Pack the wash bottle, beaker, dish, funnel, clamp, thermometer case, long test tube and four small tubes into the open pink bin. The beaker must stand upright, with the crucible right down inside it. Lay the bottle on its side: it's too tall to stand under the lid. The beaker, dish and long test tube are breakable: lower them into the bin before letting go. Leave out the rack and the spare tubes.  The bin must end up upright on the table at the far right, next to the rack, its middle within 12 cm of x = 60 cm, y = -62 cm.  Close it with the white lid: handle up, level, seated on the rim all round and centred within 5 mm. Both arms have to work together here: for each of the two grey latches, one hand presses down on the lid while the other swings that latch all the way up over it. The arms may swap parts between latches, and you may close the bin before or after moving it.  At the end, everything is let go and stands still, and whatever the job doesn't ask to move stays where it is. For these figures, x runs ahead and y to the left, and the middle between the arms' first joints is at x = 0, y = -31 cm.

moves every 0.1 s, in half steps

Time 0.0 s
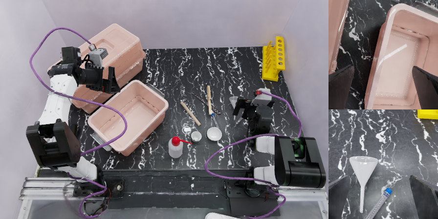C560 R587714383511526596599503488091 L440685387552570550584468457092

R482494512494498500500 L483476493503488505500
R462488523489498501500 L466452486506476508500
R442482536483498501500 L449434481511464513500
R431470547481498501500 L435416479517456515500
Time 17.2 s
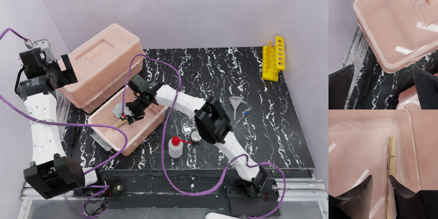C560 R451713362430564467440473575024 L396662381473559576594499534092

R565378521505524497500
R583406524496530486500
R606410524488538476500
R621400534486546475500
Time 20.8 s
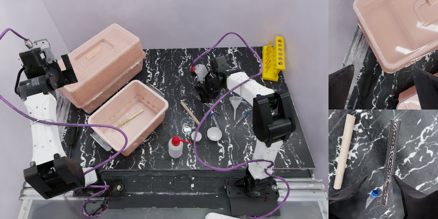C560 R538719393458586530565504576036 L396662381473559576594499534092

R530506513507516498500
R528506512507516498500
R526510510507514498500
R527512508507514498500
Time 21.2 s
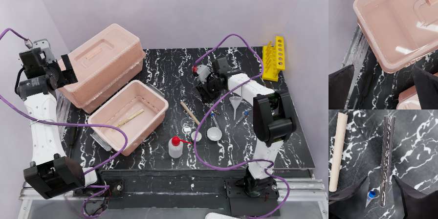C560 R540721393459585532567504574036 L396662381473559576594499534092

R527508508507514498500
R523502508507512498500
R518496509506512500500
R518494509504510499500
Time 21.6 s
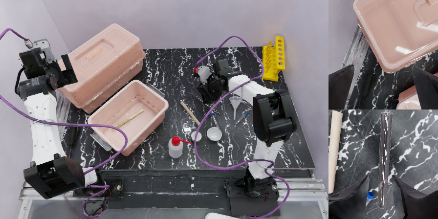C560 R541722394460585533568503573036 L396662381473559576594499534092

R517494507504510499500
R517494505504510499500
R513496504504508499500
R510494503504506499500
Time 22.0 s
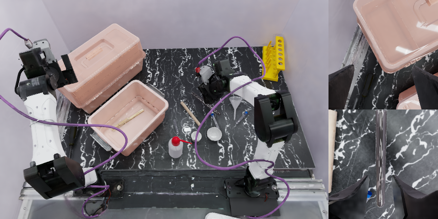C560 R543722394461585536571503571036 L396662381473559576594499534092

R503494505
R501498502
hold
hold
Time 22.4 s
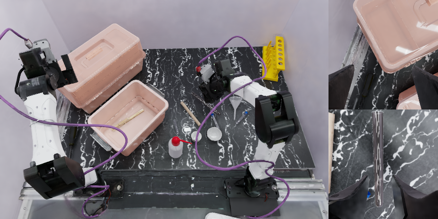C560 R543722395462585538572501570036 L396662381473559576594499534092

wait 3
R498506499
R495510503
R493516504
R491520504
R489526503
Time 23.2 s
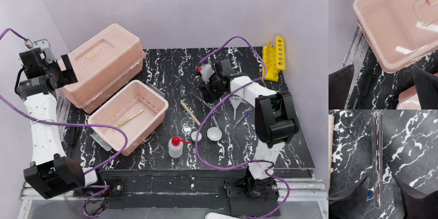C560 R543722395462584539572501569036 L396662381473559576594499534092

R489528501
R487532501
R487538501494498498500
R488544499492498498500
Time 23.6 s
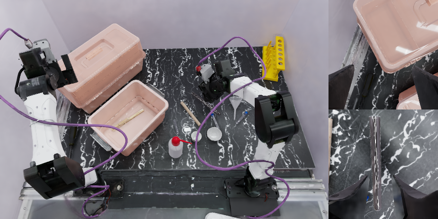C560 R543722396462583540572500569036 L396662381473559576594499534092

R488548499492498498500
R488548499492498498500
R486546498494498498500
R486546498494498498500
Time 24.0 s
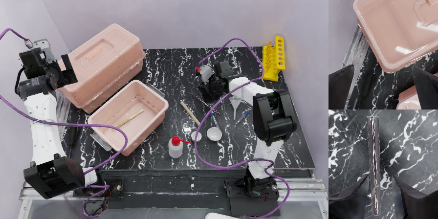C560 R543725397462583540573500569036 L396662381473559576594499534092

R484548498492498498500
R484548498492498498500
R482550497492498498500
R482546497494496498500
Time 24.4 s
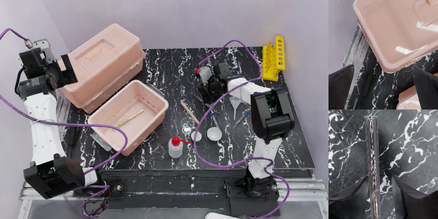C560 R543728398462584540573500568036 L396662381473559576594499534092

R483546495494496498500
R485548494494496498500
R486550492494496498500
R486552492494496498500
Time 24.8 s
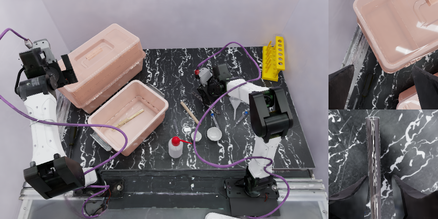C560 R543731398462583540573500568036 L396662381473559576594499534092

R486550492494496498500
R486550492494496498500
R486548492494496498500
R486548492494496498500
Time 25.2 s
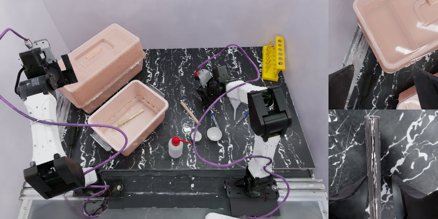C560 R542733399462583541573500568036 L396662381473559576594499534092

R487554488492496498500
R500500500500500500500
R500500500500500500500
R501502496
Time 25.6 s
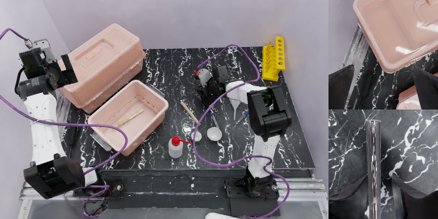C560 R542733400461582543573499568036 L396662381473559576594499534092

R495504495
R495504495498498499494
R495504495498498499494
R495504495498498499488
R495504495498498499488
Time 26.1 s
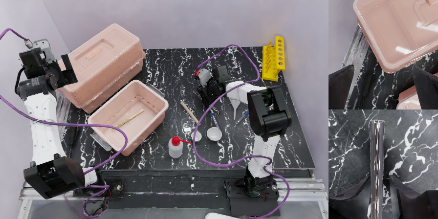C560 R542733400461582543573499568026 L396662381473559576594499534092

R495504495498498499488
R497502495498498499488
R497502495498498499489
R499502498498500499490
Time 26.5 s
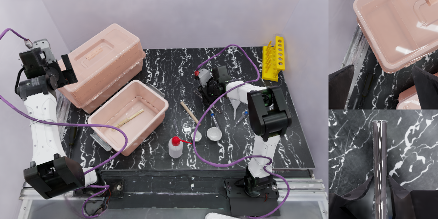C560 R542733400461582543573499568018 L396662381473559576594499534092

R499502498498500499490
R501502498498500499494
R501502498498500499494
R501476498498500499494
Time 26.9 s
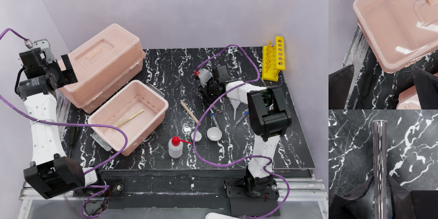C560 R542733399461582542573499568018 L396662381473559576594499534092

R501450498498500499504
R501418498
R498388506
R496374513508500502500
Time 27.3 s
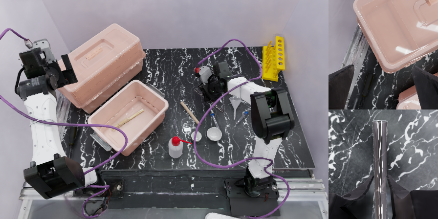C560 R542724398462583540573500568018 L396662381473559576594499534092

R497380512506500502500
R499422504
R500458500
R501484498
